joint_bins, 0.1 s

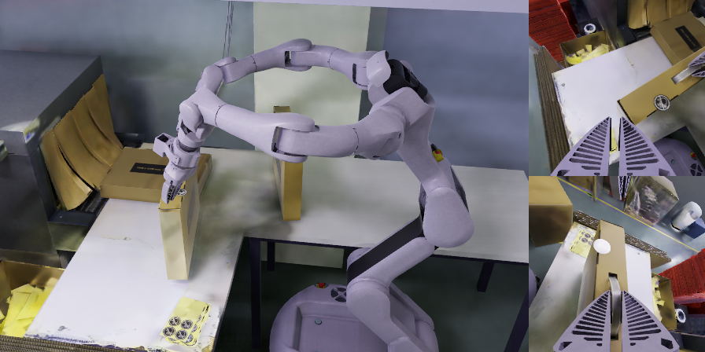R joints 36 -44 -90 -83 29 -13 51, 662 -20 360, 27 58 -76, 91 11 41, 16. L joints -68 51 114 -87 -123 65 18, 627 210 403, 36 -16 -92, -43 -91 -1, 14. Camera 168 1499 1398, 10 -82 -56, -99 -13 0

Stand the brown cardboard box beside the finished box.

129 112 128 104 130 121 124 0 128 128 128 128 128 128 128 30
